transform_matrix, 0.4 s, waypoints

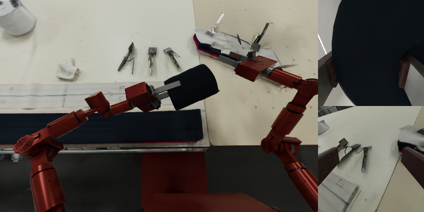R 634 -171 215, 70 60 -37, 51 -80 -33, 79. L 443 70 281, 26 -93 26, -1 -27 -96, 42. Camera 234 136 716, 30 0 -95, 1 -100 0
right matrix: 0.498 0.506 0.704 0.634 -0.043 -0.796 0.603 -0.171 0.866 -0.331 -0.375 0.215; gripper: 0.079
left matrix: -0.966 -0.015 0.258 0.443 -0.245 -0.272 -0.931 0.070 0.084 -0.962 0.259 0.281; gripper: 0.042

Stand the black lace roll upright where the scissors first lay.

right matrix: 0.793 0.505 0.342 0.560 -0.136 -0.401 0.906 -0.141 0.594 -0.765 -0.249 0.233; gripper: 0.080
left gripper: 0.000
